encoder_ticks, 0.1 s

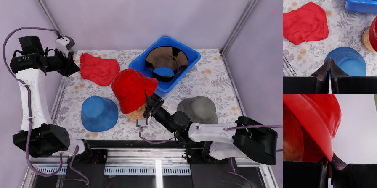R joints 64 77 23 67 13 -94, 229 4 281, 62 75 24, -17 -17 97, 1. L joints 19 83 95 -64 43 38, 340 321 316, 66 -47 -59, -58 -82 1, 0. Camera -123 12 859, 51 2 -86, 0 -100 -2
2771,2930,2315,2813,2201,980,1,2263,2993,3134,1324,2540,2483,0

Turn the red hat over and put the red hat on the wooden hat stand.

2811,2872,2184,2939,2256,962,0,2262,2993,3132,1324,2539,2480,0
